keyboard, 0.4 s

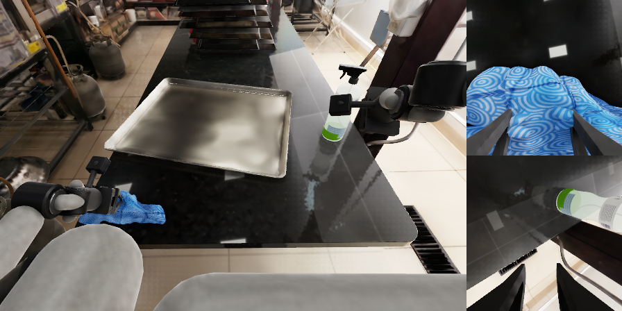R 327 351 459, 11 82 55, 17 -57 81, 27. L -350 561 379, 7 83 56, 99 0 -13, 51. Base. Camera 608, 0 71 70, 100 0 0

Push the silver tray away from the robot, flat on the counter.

L> a2 r6 w3 x41
